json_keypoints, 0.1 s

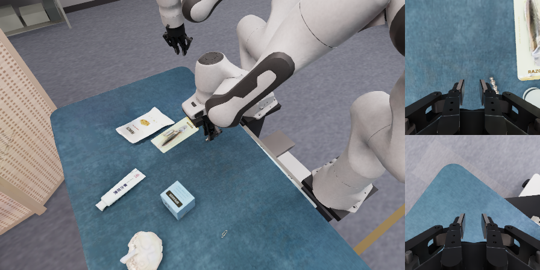R 183 -543 213, -19 -13 -97, -60 80 1, 26. L 284 -139 114, 0 0 -100, 1 -100 0, 23. Camera 581 306 795, -32 -53 -79, -86 52 0
{"right": {"points": [205.3, -527.1, 330.2, 196.6, -561.5, 213.3, 169.1, -525.1, 213.5]}, "left": {"points": [284.9, -139.2, 234.1, 284.5, -160.3, 114.0, 284.2, -116.9, 114.3]}}

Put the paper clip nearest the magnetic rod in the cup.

{"left": {"points": [296.8, -105.6, 228.9, 297.0, -128.0, 109.0, 295.6, -84.3, 108.8]}}
